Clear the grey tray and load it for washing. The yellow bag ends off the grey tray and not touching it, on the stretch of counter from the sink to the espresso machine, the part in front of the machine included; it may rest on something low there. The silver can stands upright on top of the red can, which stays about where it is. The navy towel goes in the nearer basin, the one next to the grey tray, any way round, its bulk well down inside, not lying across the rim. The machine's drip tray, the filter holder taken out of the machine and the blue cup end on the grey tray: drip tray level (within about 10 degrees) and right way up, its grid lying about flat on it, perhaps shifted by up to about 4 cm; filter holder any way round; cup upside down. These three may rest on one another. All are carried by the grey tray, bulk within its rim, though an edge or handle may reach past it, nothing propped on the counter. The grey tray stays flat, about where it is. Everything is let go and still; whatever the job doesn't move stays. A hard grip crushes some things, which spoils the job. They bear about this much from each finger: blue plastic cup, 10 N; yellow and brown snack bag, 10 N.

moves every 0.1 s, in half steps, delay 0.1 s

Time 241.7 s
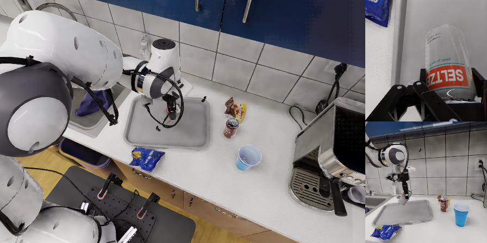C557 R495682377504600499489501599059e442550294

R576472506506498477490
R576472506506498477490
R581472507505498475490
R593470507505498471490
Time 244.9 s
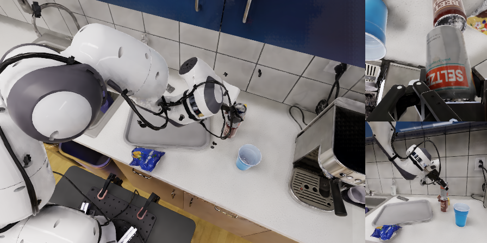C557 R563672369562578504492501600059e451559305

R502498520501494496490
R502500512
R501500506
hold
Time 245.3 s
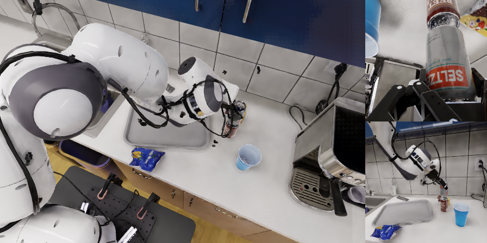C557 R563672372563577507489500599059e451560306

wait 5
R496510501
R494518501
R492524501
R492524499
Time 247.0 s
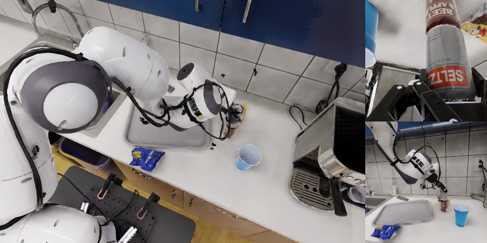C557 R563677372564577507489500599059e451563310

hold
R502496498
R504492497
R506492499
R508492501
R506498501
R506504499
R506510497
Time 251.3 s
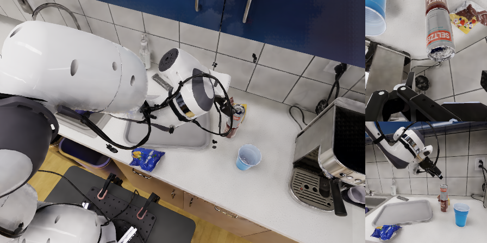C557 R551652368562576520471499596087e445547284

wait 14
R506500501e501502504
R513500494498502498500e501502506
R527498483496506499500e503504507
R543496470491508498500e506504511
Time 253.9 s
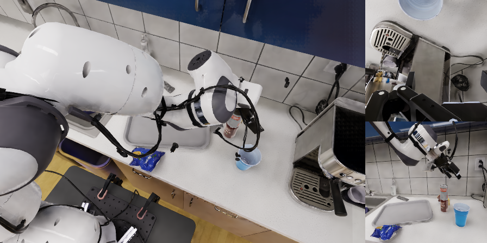C557 R573651344563577497488514598087e448549287

R594500362476524513500e533526537
R589502355477524517500e537528536
R580504351477524520500e541530535
R571506348480524524500e545534534
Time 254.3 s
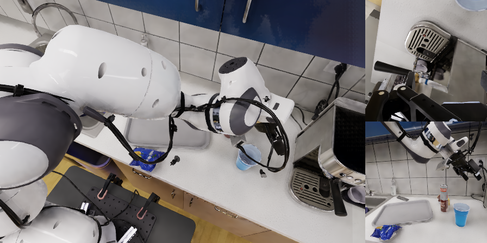C557 R586650321556580479499526597087e453551290

R562508350485522527500e549536534
R552510354487520531500e553540533
R545512359492516534500e555542531
R537516369498512535500e558546530
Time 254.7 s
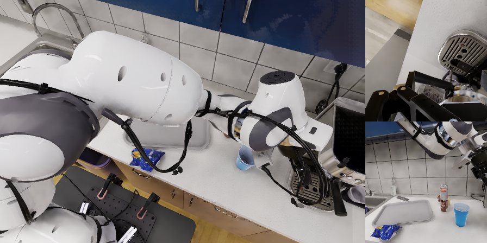C557 R594651297541585467506534594087e459555293

R533518380502508534500e562548525
R529520391509504535500e565550520
R525522404512500534500e568554516
R525522418518494531500e569556512
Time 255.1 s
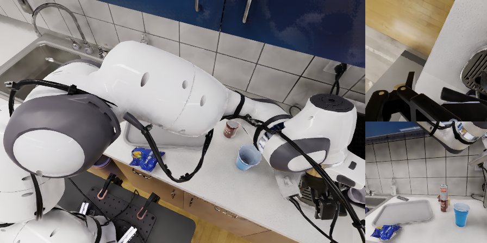C557 R596654277524591467504533594087e466560295

R528524432524488528500e571558507
R531524445529484525500e572560503
R535524457532478520500e573562497
R541522468534472516500e574564492
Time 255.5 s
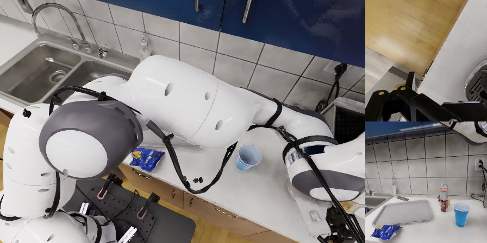C557 R598657266511597480495521598087e475567295

R547520477536468510500e573564486
R550516487538464505500e572566481
R556514494538460499500e569566477
R559512499538456495500e568566471
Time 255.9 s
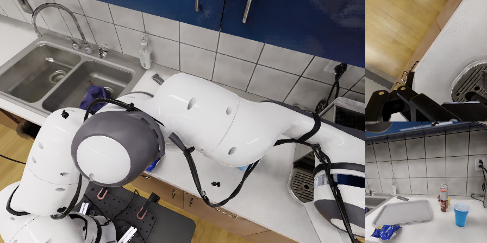C557 R602659262507600501479501598087e484574293

R562508503537452489500e565566466
R562506507536450485500e562566462
R563504509537448481500e559566458
R563500511534448477500e557566455
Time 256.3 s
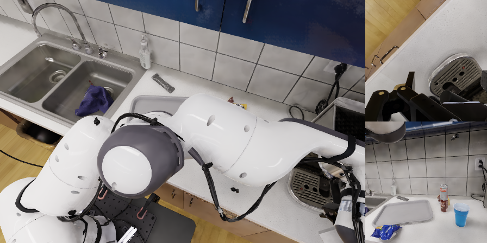C557 R609660263509597522456484588087e491581289

R561498511534448473500e554564451
R557496514531448472500e550562450
R554494514529448470500e545560449
R549492513527450469500e541558450
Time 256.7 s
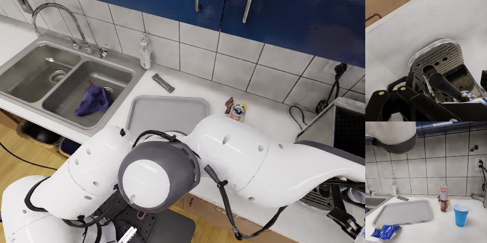C557 R616660266513590542433477570087e498589284

R545492512524452467500e537556448
R538492509524454467500e533552449
R534490508522458467500e529548450
R530490507520460468500e525546451
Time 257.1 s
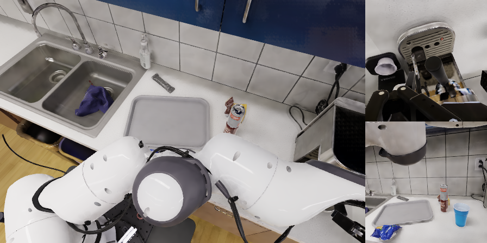C557 R621659269515581557415481549087e502595279

R525488505519464470500e522542453
R521488504517468472500e520538456
R518490501516472475500e517534458
R516490499514476477500e515530461
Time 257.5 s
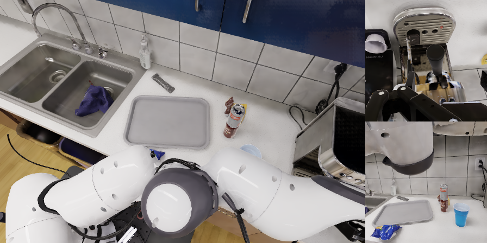C557 R623658271514574566405490531087e505600274

R513490495512480479500e511526463
R513490494511484484500e510520468
R511490492508490488500e507516472
R510490490507494493500e506512477
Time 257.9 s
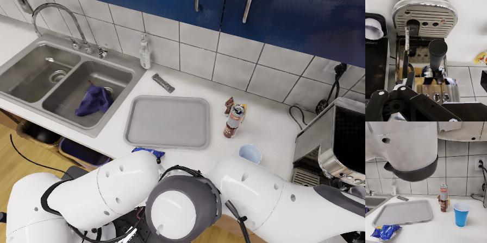C557 R624657272514569571402497521087e506603272

R510490490505498495500
R508490490505498495500
R508490490505500495500
R506492489
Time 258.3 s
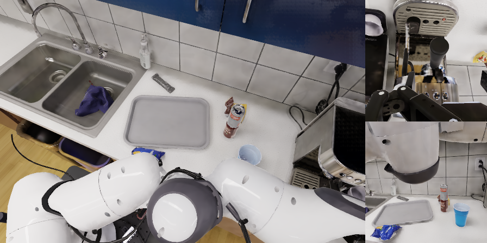C557 R625657273514568572402499520087e506603271

R504496491
R503498495
hold
hold
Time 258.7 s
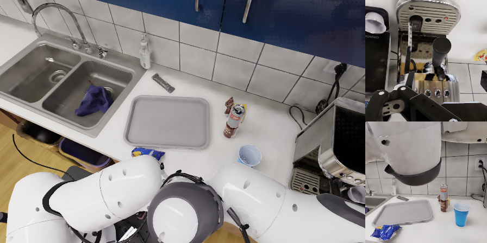C557 R626656271515567573402500520087e507604269

hold
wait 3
R509522529502500500500e502508510
R525568593512502498500e501526528
R537614656520504496500e501542547
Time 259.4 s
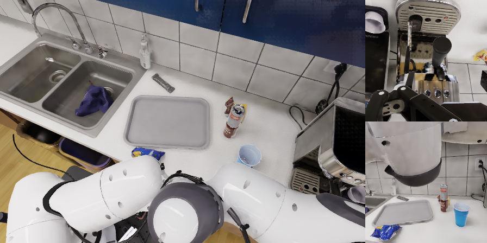C557 R626657273514566574402500519087e507605270

R537624666520506496500e500546553
R524592620512504498500e499534541
R513546559506504497500
R512504510
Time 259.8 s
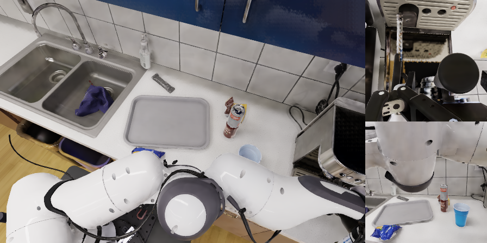C557 R629675296514560579402498519087e507611276

R510486490503504495500
R508486490
R507488497
R507488503
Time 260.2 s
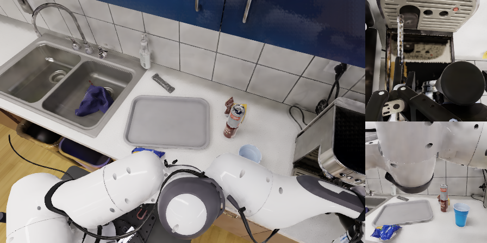C557 R630675294516560579402499520087e507612276

R503492507
R501496506
hold
R498504498
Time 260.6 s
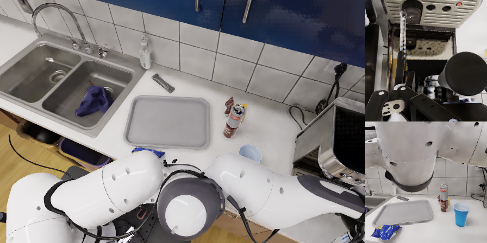C557 R631673295517558579402500521087e507611276

R497504496
R497502496
R497502496
R495502497
R496502499
R496502499
hold
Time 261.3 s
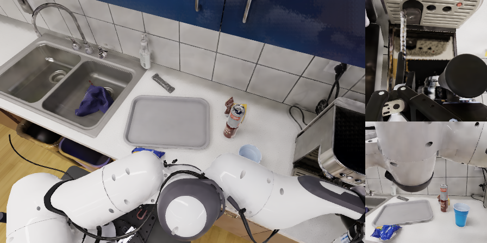C557 R631673295517558579402500521087e507611276

hold
R498500500498500500460
R498498500500500500460
R498498502500500500460
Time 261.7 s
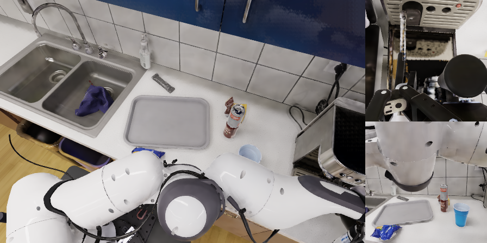C557 R631673295517559579402500521079e507611276

R498498502500500500460
R498500502500500500460
R498500502500500500460
R500500500500500500460
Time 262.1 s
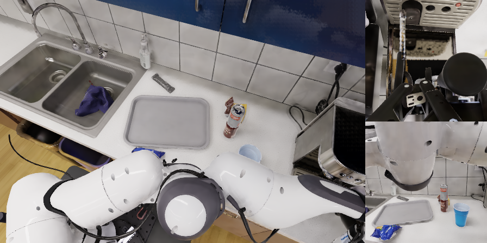C557 R631673295517559579402500521041e507610276

R500500498500500500464
R494500501500514500474
R486502503500530500475
R481502506498542500475
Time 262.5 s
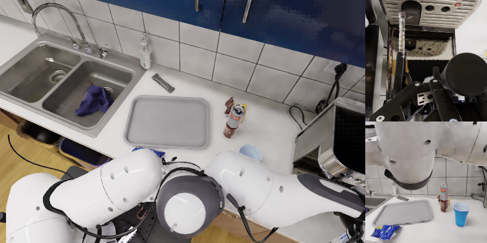C557 R630673295519559579403499523026e506609279

R475502507498552500475
R475502509500556500490
R474500511502558500490
R474500515502558500490
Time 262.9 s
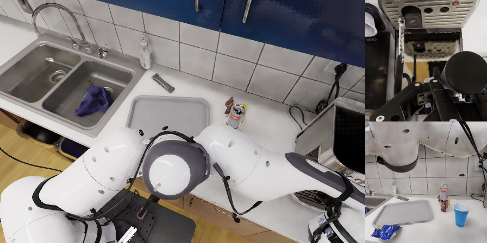C557 R627673296537560571411501546026e497599295

R474500515504558499490
R477498517504556499490
R477498519504556499490
R479498520504554501490
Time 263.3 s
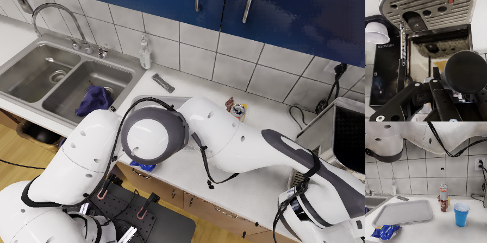C557 R624674299556560558428501569026e487592307

R481498520504554501490
R481498520504552499490
R484498521504552499490
R486500523504552499490
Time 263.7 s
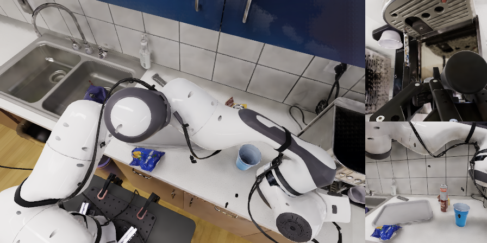C557 R622674301568560543446501584026e478590315

R488504523504552499490
R490508522504548499490
R491510520504544499490
R495516517504538499490
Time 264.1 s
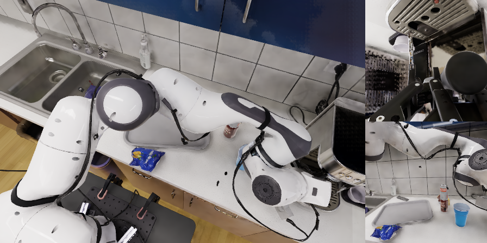C557 R620674305576560525468501595026e472592321

R497520515504534499490
R498530511504526499490
R499538508502520500490
R499548506502514500490
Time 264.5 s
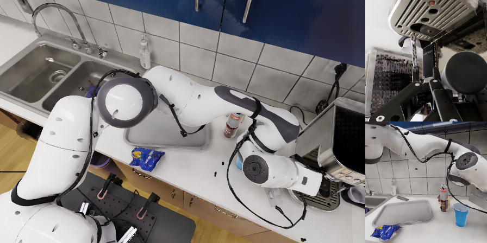C557 R620674307579559514482501598026e470595324

R499556504502510500490
R481536485502500500490
R473500464502492498490
R478470459503488495490
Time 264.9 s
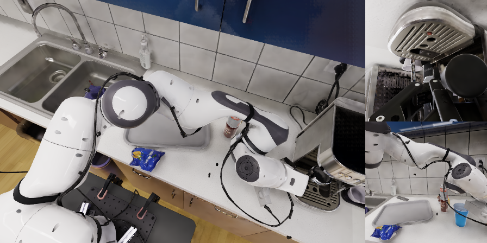C557 R614687307576564512483502599026e469598326

R470448451505482495490
R462436450507476495490
R464432460509478494490
R457404465509472494490
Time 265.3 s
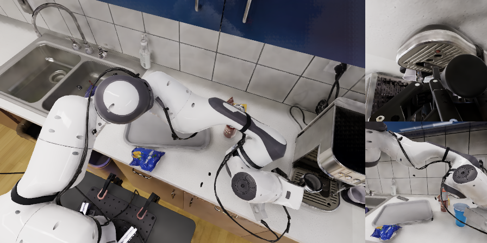C557 R606690299572568517473503596026e466595327

R452378472509464496490
R452344484508458499490
R472362493509470496490
R475348498511470494490
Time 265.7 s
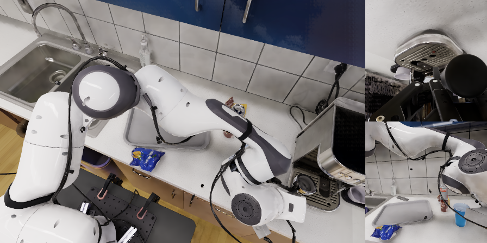C557 R597681294564571529457503590026e462585324

R491382504513478492490
R505406505511486492490
R517426503510494490490
R525438502508498490490
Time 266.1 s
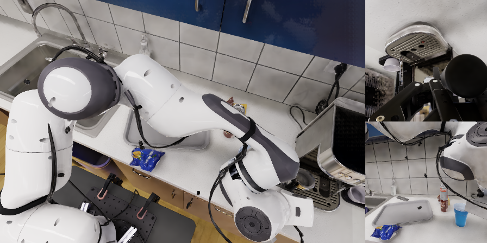C557 R591672294560571537447500585026e458575318

R529440501506500489490
R533440500506500489490
R531444500506500489490
R527456501506500491490
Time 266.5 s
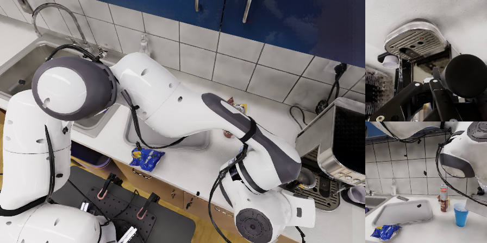C557 R592668294560570538446500584026e458573317

R519474503505500493490
R511490504
R507502503
R506506501
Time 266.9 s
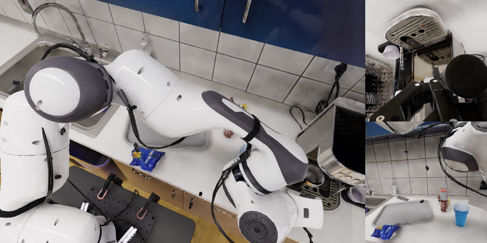C557 R594663294562567540446500584026e458571316

R504508499
R504508499
R504508499
R504506497
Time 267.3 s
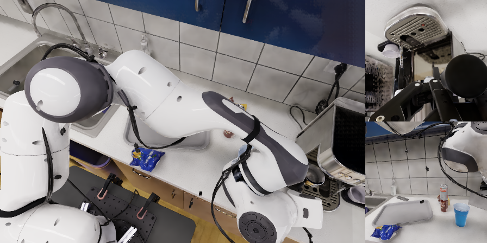C557 R595663294563566540446500584026e458571316

R504504497
hold
hold
hold
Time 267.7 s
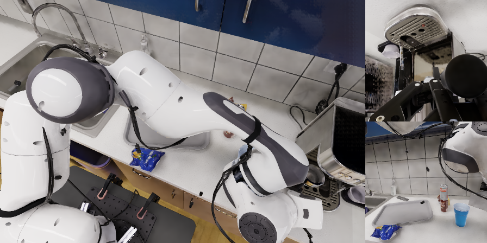C557 R595664294563566540446500584026e458572316

hold
hold
hold
hold
hold
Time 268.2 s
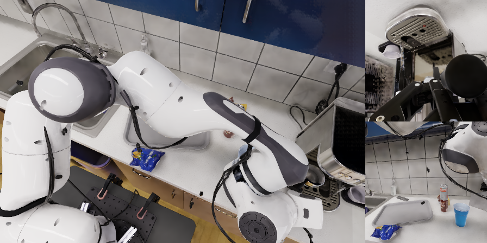C557 R595664294563567540446500584026e458572316

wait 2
R497498507e494498501
R490494524500496500490e484494503
R479488553500492500490e471490505
R463482586498484500490e451484509
R445474618498478498490e428476509
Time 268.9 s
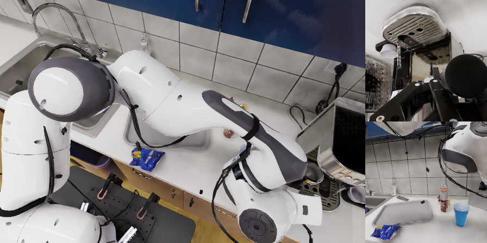C557 R595664298562567541444500583026e457572317

R425466642496472499490e412468506
R401464657496468499490e396458497
R376466664494464499490e385450485
R354470668494460501490e378440470
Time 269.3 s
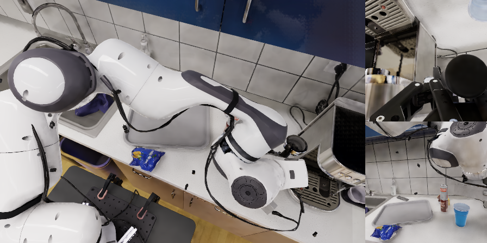C557 R587659321557566549433503574026e446571320

R334472669494456501490e377434454
R315478667494452501490e381430439
R300482659496450501490e386428424
R285490648496448503490e396428412
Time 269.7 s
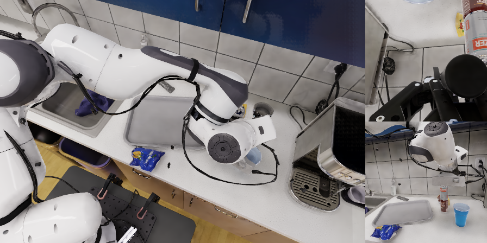C557 R565655351546566559418505557026e427567319

R275498634495446505490e408430401
R267506617493444505490e423430392
R264514599493444505490e438434387
R265520580493444505490e454436384
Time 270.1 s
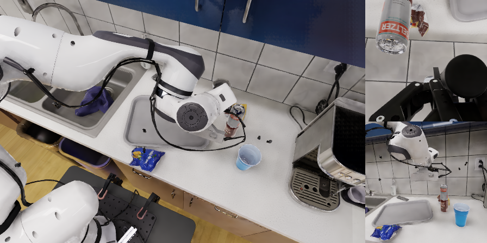C557 R533653375528568568406506533026e410561310

R268526564493446505490e471440385
R274532544491448506490e485444389
R283536528491450506490e499448396
R297540513491452506490e511452406
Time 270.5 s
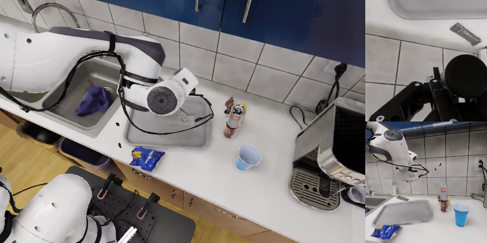C557 R498655389508570571400504507026e401555297

R317542502489454506490e521458417
R338542492489458504490e528462430
R363538485491464504490e534466441
R387534480492468501490e534472451
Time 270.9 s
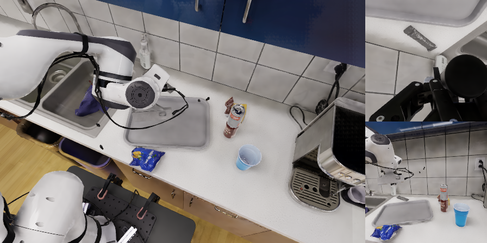C557 R470660392491572569401501485026e398551286

R415530479492474501490e533476461
R445524480492482499490e534480473
R472518481494488499490e531484482
R489514484496492499490
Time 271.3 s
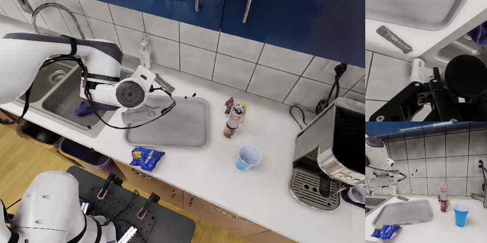C557 R456662392483573566403500475026e399550281

R497512484496494499490
R497512486495494497490
R497512486495494497490
R495512487495494497490
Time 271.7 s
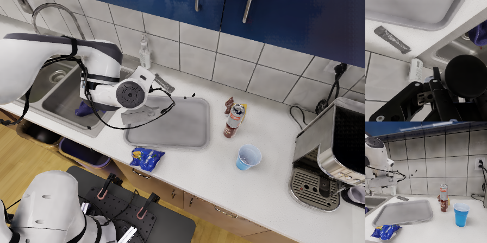C557 R456663391482573566403499474026e400549281

R496510489
R497506493
R499502496
hold
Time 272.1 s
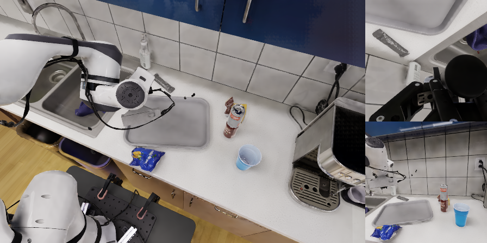C557 R456664390481574564404500472026e402548280

hold
R499500504e491504504
R498504511502500498490e478512514
R495516519505498495490e463522531
R495534529507498493490e445538555
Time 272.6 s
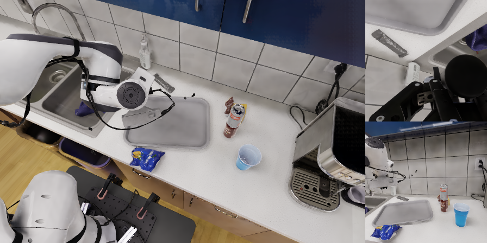C557 R455665390481574564404500471026e403548281

R499556537506498491490e430556582
R503586536504498491490e422576606
R509622529502500491490e424594628
R517658515499502494490e437610642
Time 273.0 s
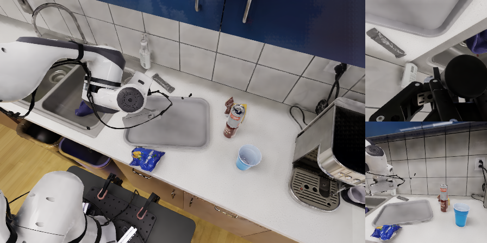C557 R453672394481573566405503468026e399553289

R524686498496504499490e455620651
R527698483494506503490e477624649
R529692472493508505490e495618635
R527668471495510507490e507604613
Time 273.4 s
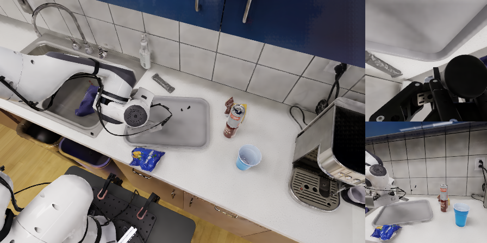C557 R452695393480574565405503468026e394564306

R524626477497510507490e509580582
R518580487499508504490e508554553
R515544493501508504490
R511526496503506504490
